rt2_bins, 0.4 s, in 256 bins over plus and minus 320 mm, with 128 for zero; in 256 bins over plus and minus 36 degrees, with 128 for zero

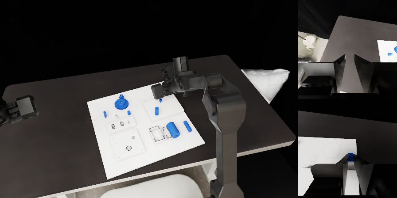R 546 -247 42, 69 13 -71, 19 -98 0, 9. L 370 318 201, 58 12 -81, 21 -98 1, 22. Camera -122 -4 708, 67 -16 -72, -23 -97 0

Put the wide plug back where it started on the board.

0 128 128 125 130 123 128 249 128 128 128 128 128 128 190
